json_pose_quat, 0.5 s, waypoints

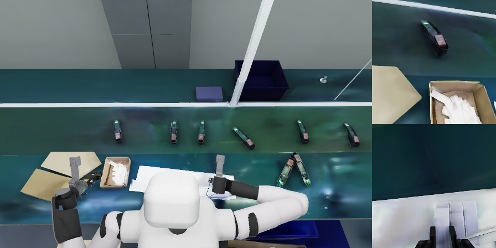R 290 -211 42, 36 -9 -93, -22 -97 1, 18. L 319 448 115, 70 -16 -69, -4 -98 19, 25. Camera -120 -10 1258, 55 -2 -83, -2 -100 2
{"right": {"position": [0.290, -0.211, 0.042], "rotation": [0.024, 0.976, -0.110, 0.188], "gripper": 0.018}, "left": {"position": [0.319, 0.448, 0.115], "rotation": [0.097, 0.920, 0.021, 0.379], "gripper": 0.025}}

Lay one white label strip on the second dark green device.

{"right": {"position": [0.320, -0.211, 0.043], "rotation": [0.026, 0.973, -0.102, 0.207], "gripper": 0.014}, "left": {"gripper": 0.026}}
